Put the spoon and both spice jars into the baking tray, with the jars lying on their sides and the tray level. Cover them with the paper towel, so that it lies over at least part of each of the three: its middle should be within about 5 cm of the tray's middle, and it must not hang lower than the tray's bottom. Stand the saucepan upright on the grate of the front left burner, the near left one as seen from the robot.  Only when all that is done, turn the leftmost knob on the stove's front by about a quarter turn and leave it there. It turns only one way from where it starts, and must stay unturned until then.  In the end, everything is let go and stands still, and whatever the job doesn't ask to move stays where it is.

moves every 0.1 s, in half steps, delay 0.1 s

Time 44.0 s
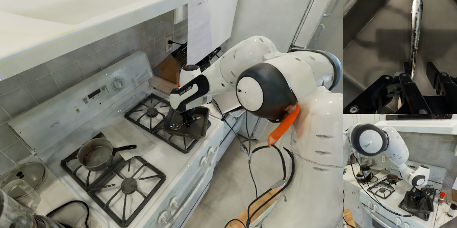C546 R519696419498600500552501415026e562563331

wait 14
R498476502
R500454502
R502416500
R503386496
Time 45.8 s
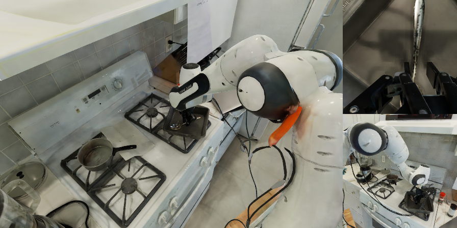C546 R519691420498600501552502415026e563561329

R521368509499514508500
R537362522502526516500
R566400544503544526500
R588440560504554534500
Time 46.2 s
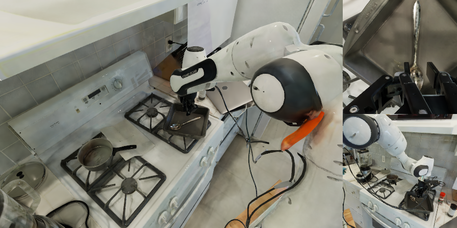C546 R521671424490599504543508410026e567556323

R601478570503562538500
R604502576505566540500
R600512576505566540500
R594512577507566539500
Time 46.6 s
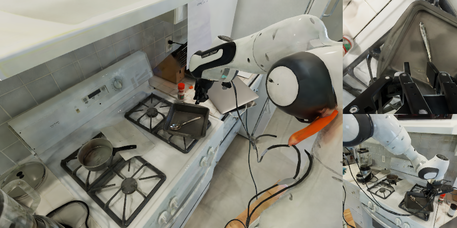C546 R535665436470595513508516402026e574554323

R590512580507566539500
R591512582507566539500
R591512584507566539500
R589512586507566541500
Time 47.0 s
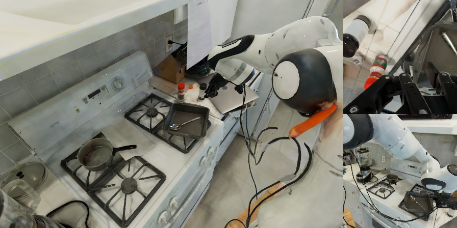C546 R547665447458587527475517405026e578555325

R579516587507566541507
R572520592507566541507
R543534587505562538526
R518546582504556536521
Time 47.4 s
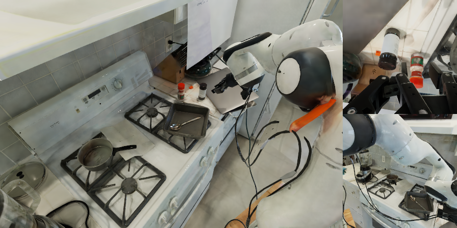C546 R559664458452575546440511421035e582558329

R496552567503544528532
R489552556502534520524
R493540541501522512515
R502526530501512506507
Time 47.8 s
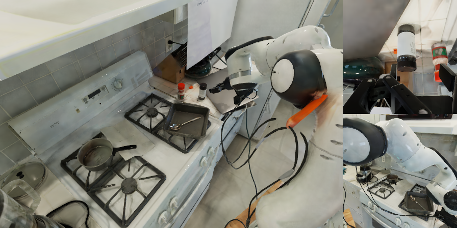C546 R558670465453567558423502436065e583562335

R509516523500506502500
R512510519
R512510515
R509512511
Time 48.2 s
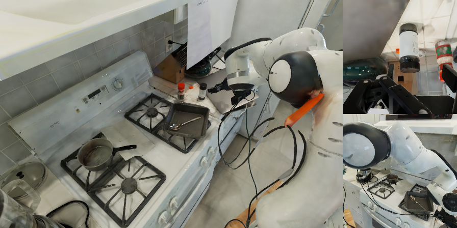C546 R558670468454566560421501438068e583564337

R507514509
R505512505
R500508504
hold
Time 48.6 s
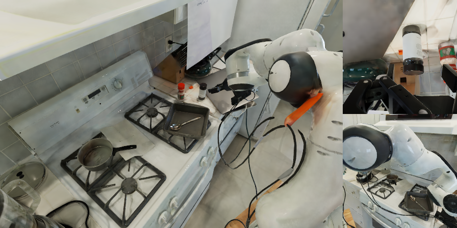C546 R559672469455566560420500439068e584565338

hold
hold
hold
hold
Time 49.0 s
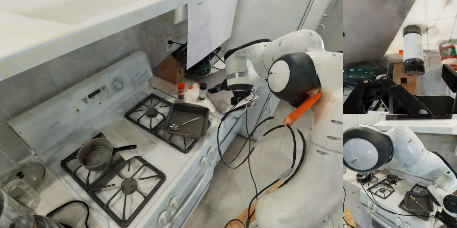C546 R559672469455566560421500439068e584566339

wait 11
R489512507
R478526519
R464546537
R452562552
R455564560
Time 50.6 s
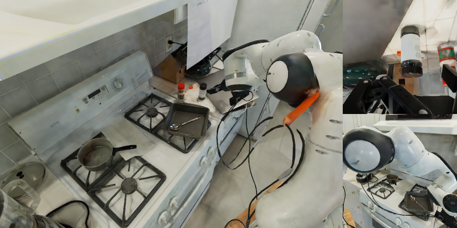C546 R556674470454566559421501439068e583567340

R459564563
R467558562
R473550558
R476542553
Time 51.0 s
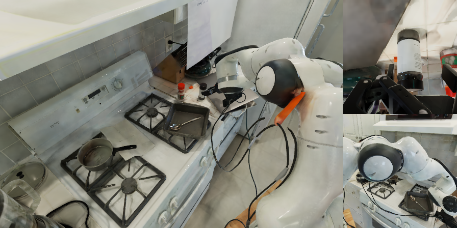C546 R551682475454567559422501438068e581574346

R480536547
R486526538
R488522534
R490520531
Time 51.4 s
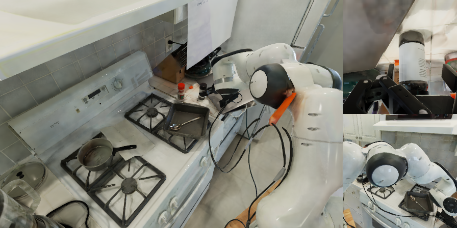C546 R548686479454566559422501438068e580579350

R488522530
R488524530
R485526528
R487524526
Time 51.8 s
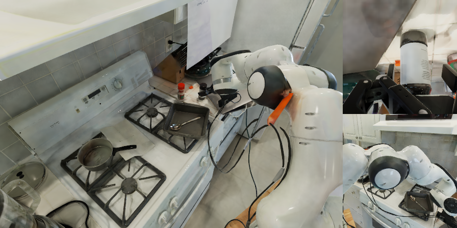C546 R547688481454566559422501438068e580581352

R491520523
R494516521
R496512519
R496510517
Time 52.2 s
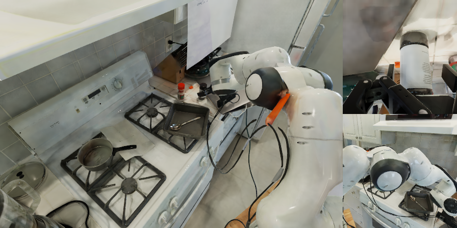C546 R546689482454566559422501438068e579583352

R498510514
R497512512
R499510508500504500460
R501506506500502500460
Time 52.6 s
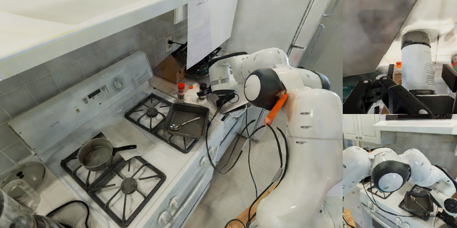C546 R546690484454566560421501439067e579584353

R500502502500502500460
R502498500500500500460
R502496498500500500460
R500496498500500500460
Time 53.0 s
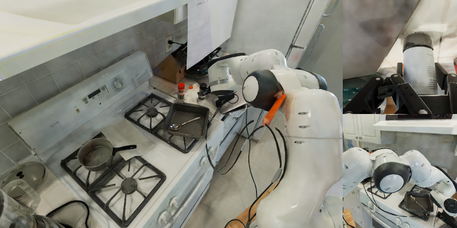C546 R546691484455566560420501440045e578586354

R500496498500500500460
R500496498500500500460
R500496498
R500496498
R500496498
R500496498
R500496498
R500496498
R500496498
R500496498
R500496498
R500496498
R500496498
hold
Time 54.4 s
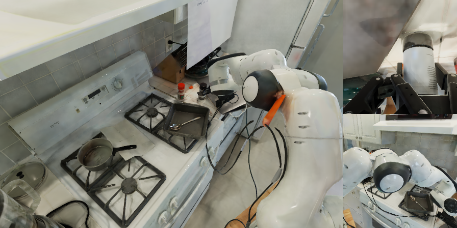C546 R546691485455566560420501440045e578585354

hold
R500500496
R500502496
R500502496
R500502496
R500502496
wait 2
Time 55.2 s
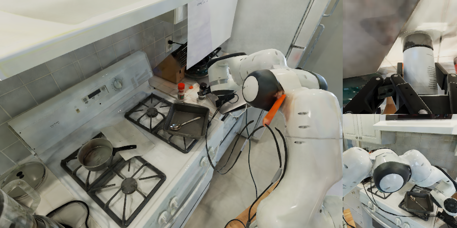C546 R546691484455566560420501440045e578585354

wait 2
R505468493
R509438489
R523404471490508501490
R534382451480514502490
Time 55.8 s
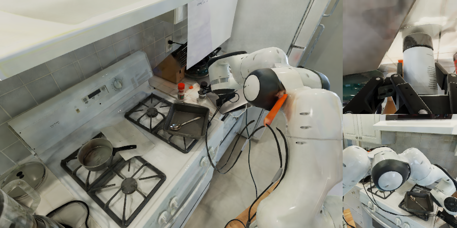C546 R547686484456566561419501441045e578582352

R540382431470522504490
R540392417463526507490
R527420406457530507490
R512446404455532508490
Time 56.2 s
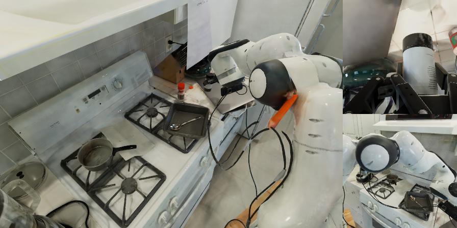C546 R554666477463574556412490454045e575568340

R493478406454532506490
R475500412454532506490
R466512418454532504490
R462514422454532504490
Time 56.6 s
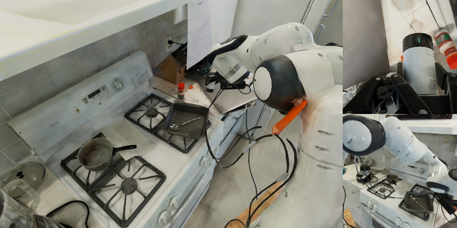C546 R553662466468583546406479471045e572561332

R465512426456534503490
R467508427456534503490
R467508429458534503490
R467506431458532503490
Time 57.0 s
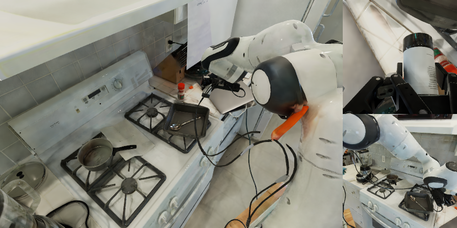C546 R547664455472590532404472495045e569558327

R467506431458532501490
R467506431456532501490
R468504433458532501490
R468504435458532501490
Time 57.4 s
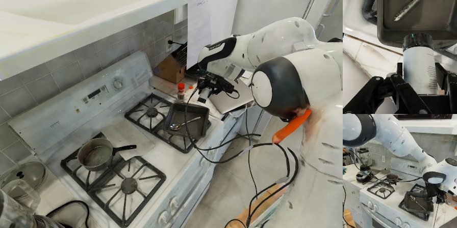C546 R542665444473595516406470518045e568556324

R468502439458532501490
R469502441458532501490
R467500444458532499490
R467500446458532499490
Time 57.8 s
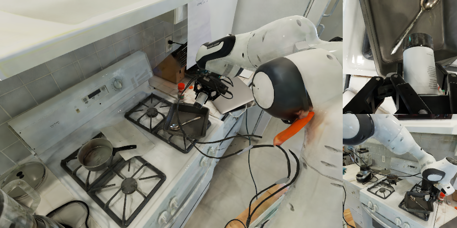C546 R536666431470596499414474544045e567556323

R465500446458532499490
R463500446458532501490
R461500448458534503490
R459498449458534503490
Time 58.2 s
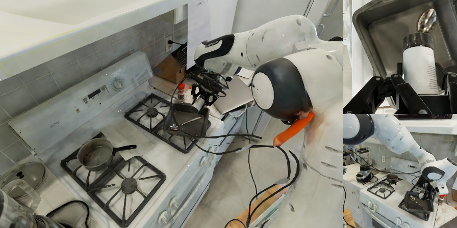C546 R532666422468594485422483561045e567556323

R457500449456534505490
R455502449456534505490
R463532460456534505490
R470564471458534505490
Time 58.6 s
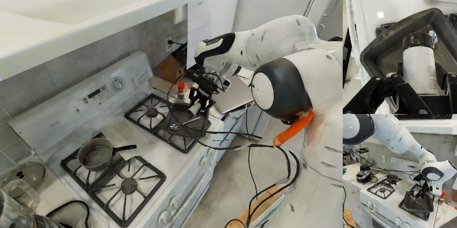C546 R526666412461587471437497578045e566556324

R482566488468524502490
R492582499476516501490
R493582507482510502490
R491576511486508502490
